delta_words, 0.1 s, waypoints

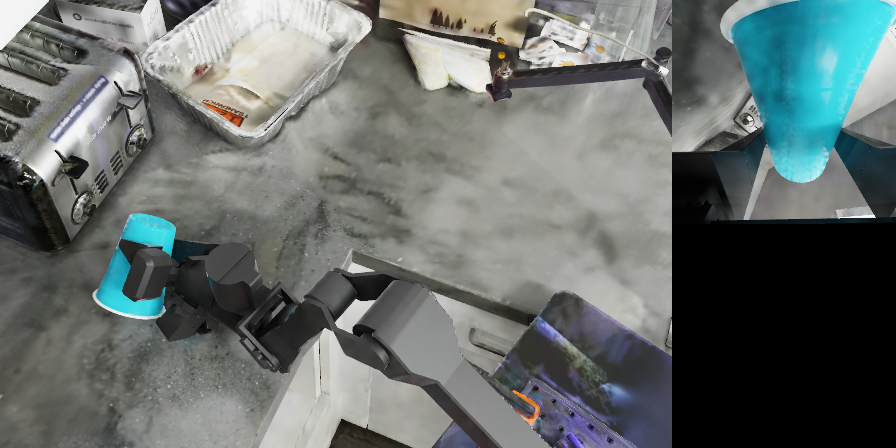R -247 908 597, -78 9 61, -48 -71 -51, 69. Camera 1022, 0 82 57, 100 0 0

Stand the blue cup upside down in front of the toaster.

R right 12 away 28 tipaway 16 cw 1 tipright 12 close 1
